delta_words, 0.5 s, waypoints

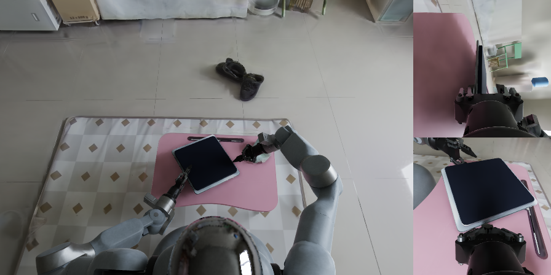R 130 1233 571, -71 70 -8, -12 0 99, 0. L -88 1175 503, 44 24 87, 23 -96 15, 55. Camera 1241, -1 87 50, 100 1 0

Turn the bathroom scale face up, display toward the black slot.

R right 1 down 2 near 2 tipaway 0 L up 2 away 1 tipaway 0 close 55
